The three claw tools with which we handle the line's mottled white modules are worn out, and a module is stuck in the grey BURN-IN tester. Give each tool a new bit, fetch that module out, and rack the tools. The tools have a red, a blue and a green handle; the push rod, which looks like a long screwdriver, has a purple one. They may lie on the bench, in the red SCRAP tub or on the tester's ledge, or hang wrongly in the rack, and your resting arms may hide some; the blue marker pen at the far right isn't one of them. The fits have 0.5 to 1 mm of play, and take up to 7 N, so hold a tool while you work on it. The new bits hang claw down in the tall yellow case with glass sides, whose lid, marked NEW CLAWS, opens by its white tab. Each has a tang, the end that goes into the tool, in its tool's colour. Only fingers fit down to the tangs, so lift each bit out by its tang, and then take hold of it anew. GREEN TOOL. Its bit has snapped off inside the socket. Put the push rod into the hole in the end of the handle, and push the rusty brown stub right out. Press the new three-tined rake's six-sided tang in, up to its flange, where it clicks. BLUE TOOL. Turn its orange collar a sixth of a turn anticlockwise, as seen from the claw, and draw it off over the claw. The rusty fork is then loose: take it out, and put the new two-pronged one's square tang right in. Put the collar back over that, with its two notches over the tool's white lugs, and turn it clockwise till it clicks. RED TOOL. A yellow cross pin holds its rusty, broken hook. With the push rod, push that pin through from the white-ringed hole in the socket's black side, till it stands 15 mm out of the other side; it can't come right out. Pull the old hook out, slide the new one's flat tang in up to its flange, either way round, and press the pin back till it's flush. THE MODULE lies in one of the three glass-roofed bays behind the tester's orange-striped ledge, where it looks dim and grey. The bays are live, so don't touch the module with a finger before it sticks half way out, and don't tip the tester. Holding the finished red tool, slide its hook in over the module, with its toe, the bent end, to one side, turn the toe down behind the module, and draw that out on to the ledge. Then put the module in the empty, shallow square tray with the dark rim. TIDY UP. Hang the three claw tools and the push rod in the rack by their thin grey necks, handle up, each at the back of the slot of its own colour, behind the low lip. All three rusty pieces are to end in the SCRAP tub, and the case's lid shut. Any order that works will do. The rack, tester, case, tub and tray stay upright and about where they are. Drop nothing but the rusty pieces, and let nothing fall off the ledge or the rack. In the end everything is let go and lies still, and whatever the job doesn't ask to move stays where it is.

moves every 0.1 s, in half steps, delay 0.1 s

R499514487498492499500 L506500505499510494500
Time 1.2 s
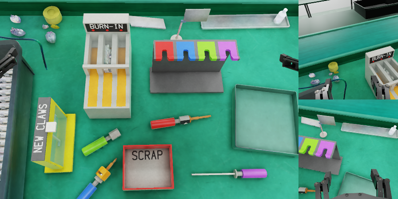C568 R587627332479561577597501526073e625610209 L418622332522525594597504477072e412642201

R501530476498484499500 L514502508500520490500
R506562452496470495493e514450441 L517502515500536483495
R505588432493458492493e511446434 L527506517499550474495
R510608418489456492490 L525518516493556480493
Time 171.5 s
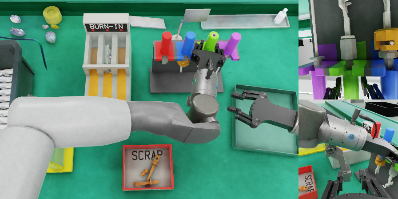C568 R551647310408512537537491593030e629599219 L544654358523535591403500524036e454603281

hold
L493492470
L484486441
L487484443
L490488456
L458492452492486494500
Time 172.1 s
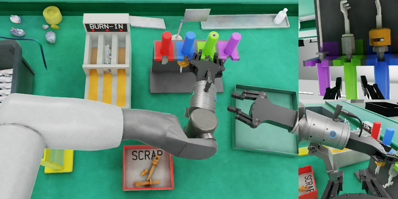C568 R551647310408512537537491593030e629599219 L542653348523535591403501524036e451602281

L428496442485472487500
L405502443477462481500
L389510448472454477500
L359486466479444482500e528316513
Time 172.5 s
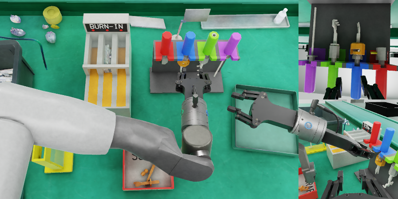C568 R551647310408512537537491593030e629599219 L526656334507551586401517498036e448591283

L352486465479442482500e487380498
L374490462478450479500
L379500458474450478500
L382504455471448476500e414472489
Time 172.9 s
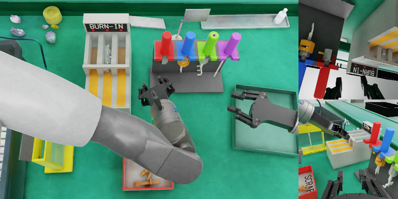C568 R551647310408512537537491593030e629599219 L500656326484565574412525459036e444571284

L384504455473448475500
L384500459475448474495
L383506454472448474495
L381510452472448474495e385490448
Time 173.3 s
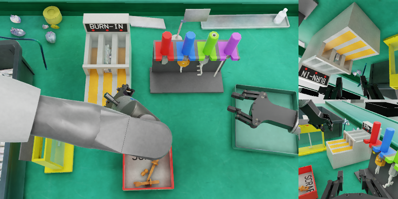C568 R551647310408512537537491593030e629599219 L475658317473582550439526425033e423569279

L381510450471448476500e390482434
L377500462474448478500
L380506457473446475500
L392506461477450478500
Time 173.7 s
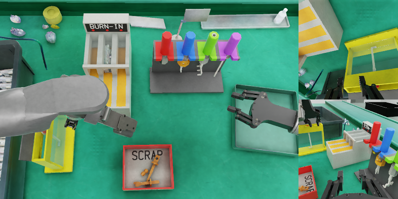C568 R551647310408512537537491593030e629599219 L450660306475595520475514404030e401569266

L403506463477456481500e439482421
L431504476485470487500e466470448
L448496497495480494500
L478498496497490498500
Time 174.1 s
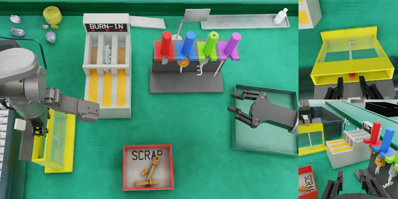C568 R551647310408512537537491593030e629599219 L434662299485599501502501400030e388568252

L493498500
hold
hold
hold
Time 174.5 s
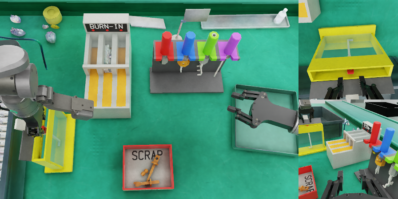C568 R551647310408512537537491593030e629599219 L432662299485599499506500400030e387569250

L494516501
L490530500498502499500
L491532496
L492528497e504494505
L494524498e505492506
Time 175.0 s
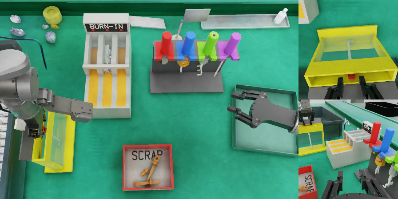C568 R551647310408512537537491593030e629599219 L431666299486599499505499400030e387570250

L492516501
L496510502
L498512499
L498514499
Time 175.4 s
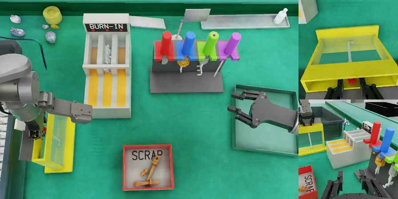C568 R551647310408512537537491593030e629599219 L430669299486599499505500400030e388569251

L497516498
L498516499
L498512499
L500506497500500500471
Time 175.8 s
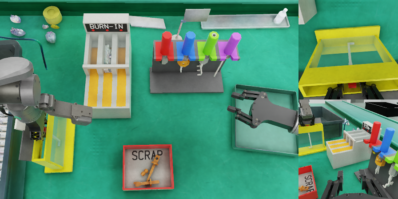C568 R551647310408512537537491593030e629599219 L430672299486599499505500400030e388570252

L500502500500500500471
L500502500500500500483
L500502500500500500487
L500502500500500500487
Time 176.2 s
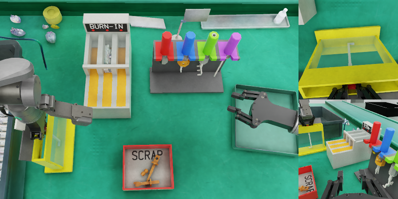C568 R551647310408512537537491593030e629599219 L430672299486599499505500400014e388570252

L500502500500500500487
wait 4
R494488501514494495500 L500486503
R488474503524486491500 L500470507504500501490
R482456511534480488500 L499460514507500500490
R478450513541476485500 L498458513507500500490
R483458513532482491500 L497448515508500499490
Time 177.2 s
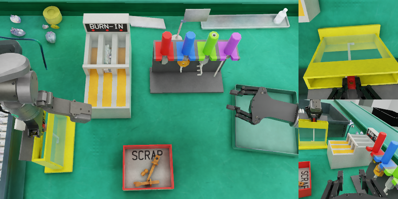C568 R548642310405514527521467592030e629601221 L430666300485599502505502400014e387568250

R490470510521488495500 L498438516510500500490
R495486504510494497500 L498430516512500501490e497462478
R498492503 L499428514512500501490e498458476
L498426513512500501490
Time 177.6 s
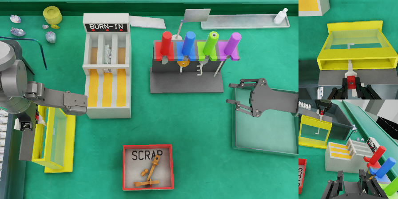C568 R547638311404514523516459590030e628602223 L430655302485599507505508400014e386563246

L498426509512500501490
L498428503512500501490
L500430497513500499490
L509432494514504498490e497468460
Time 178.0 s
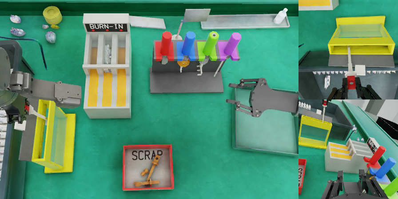C568 R547638312404514523516459590030e628602223 L429641303485598514504515401014e385558240

L518436489514508498490e498468462
L559450504521532498490
L604468517528554493490
L625490520529562491490
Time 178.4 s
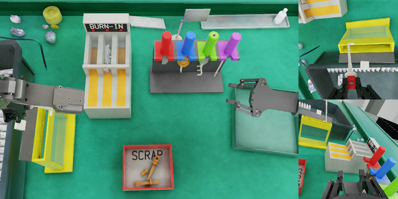C568 R547638312404514523516459590030e628602223 L442629304493595532484530406014e385554236

L626506518528560493490
L625516515526560492490
L625518515526562492490
L623520511525562493490
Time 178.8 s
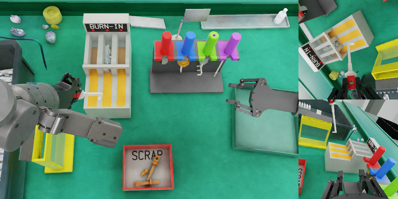C568 R547638312404514523516459590030e628602223 L465630308514587548453548426014e387555241

L623522511525560493490
L623524511525560493490
L622524513525560493490
L621526512525558493490
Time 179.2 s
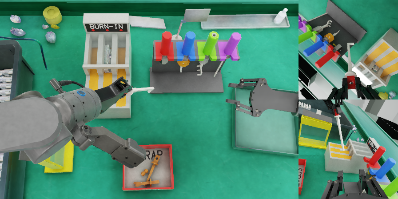C568 R547638312404514523516459590030e628602223 L491633312542574552431563465014e393555252

L619526513525558493490
L619524510525558493490
L618518512525558493490
L605506503524552495490
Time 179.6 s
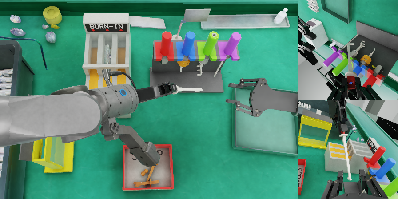C568 R547638312404514523516459590030e628602223 L517636314567561542429570511014e404557265

L591494498521546495490
L565490496515532496490
L539492501510518497490
L520496500504510498490
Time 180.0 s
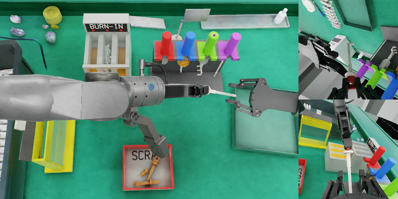C568 R547638312404514523516459590030e628602223 L534635313580554527440568541014e414559273

L506498502
hold
hold
hold
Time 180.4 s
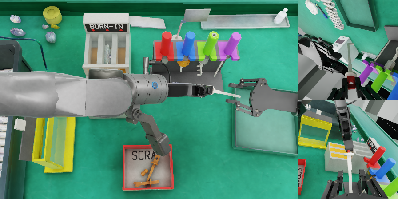C568 R547638312404514523516459590030e628603224 L535635313580554526440569542014e415559273

R484500501
R472502504
R472500501
R477500501
R482502501
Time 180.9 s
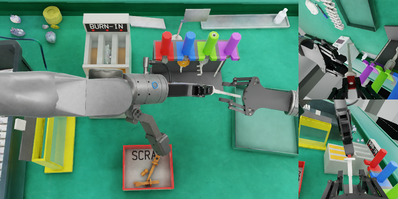C568 R542638312404514523516459590030e627604224 L535635313580554526441568542014e415559273

R484504501
R486504502
R486502502
R486502502
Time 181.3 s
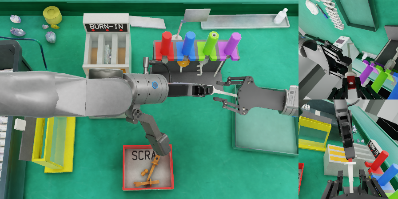C568 R539638313404514523516459590030e626606225 L535635313580554526441569542014e415559273

R487502501
R491502498499500502470
R497502498499500502470
R498502499499500502483
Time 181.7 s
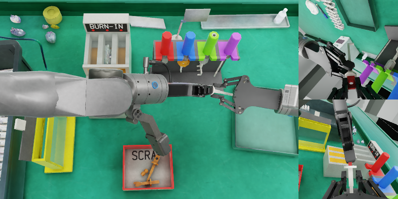C568 R537638313404514523516459590013e626607226 L535635313580554526441569542014e415559273

R500502500500500500493
R501502498500500500493
R501502498498500499493
hold
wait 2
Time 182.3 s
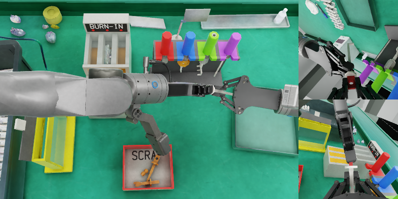C568 R537638313404514523516459590008e626607226 L535635313580554526441568542014e415559273

hold
L500500500500500500517
L500500500500500500517
L500500500500500500514
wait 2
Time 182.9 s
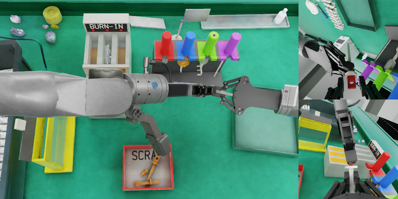C568 R537638313404514523516459590008e626607226 L535635313580554526441569542029e414558272

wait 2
L476484492
L452466484
L421472486492494501500
L405486487483488503500
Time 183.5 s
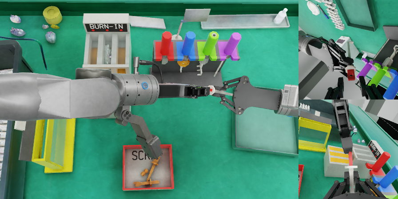C568 R537638313404514523516459590008e626607226 L529631311580554525440569541029e409557268

L388500490478482503494
L383504491473482503494e412526418
L379508493470480503492e415540413
L380504494470478503495
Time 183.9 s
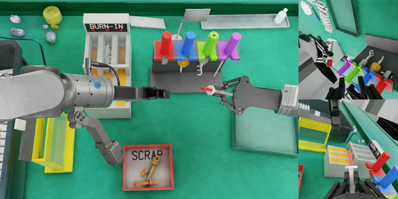C568 R537638313404514523516459590008e626607226 L506632308576561523435573521024e393559253

L382506492470480503493
L382508492472480501495e448548412
L378510494472478501493e456558415
L379508496472478501495
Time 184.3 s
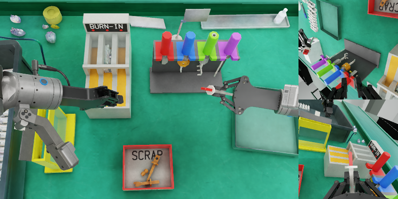C568 R537638313404514523516459590008e626607226 L481635304571568518431572495016e381567236

L381510497472480501494
L381512497473480503500
L379514496472480504500
L379514493470480503500
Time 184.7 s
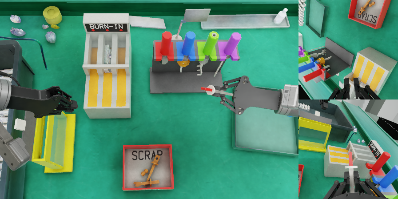C568 R537638313404514523516459590008e626607226 L457638302567573512432567470008e377574223

L378518494470478503500e496528472
L380520494472478504500e497522483
L386534490470480503493
L390544491470480503493
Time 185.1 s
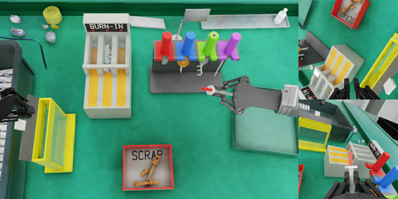C568 R537638313404514523516459590008e626607226 L430643299564577503437555445002e376578219

L409554492474482505500
L428558494478486503500
L452546494483490503500
L468532494489494502500
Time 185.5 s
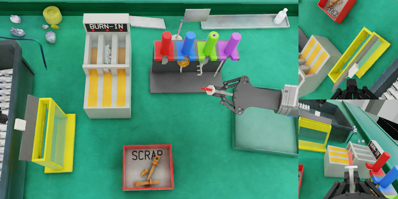C568 R537638313404514523516459590008e626607226 L416652298562578498442545432000e376577222

L487514498
L496506499
Le500508497
Le498508496
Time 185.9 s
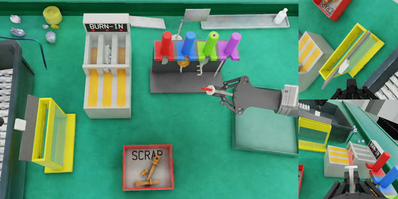C568 R537638313404514523516459590008e626607226 L413655298562578496443542430000e376577224

hold
hold
L512518501
L524540501
